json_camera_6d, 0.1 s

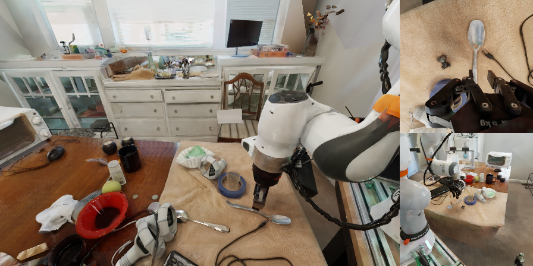R 180 215 503, 1 84 54, -41 49 -77, 36. Camera 525, -1 -85 -53
{"arm": {"position": [0.180, 0.215, 0.503], "rotation": [0.911, 0.210, -0.356, -0.413, 0.493, -0.766], "gripper": 0.036}}

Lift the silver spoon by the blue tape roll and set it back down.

{"arm": {"position": [0.197, 0.175, 0.476], "rotation": [0.917, 0.200, -0.344, -0.398, 0.491, -0.775], "gripper": 0.035}}
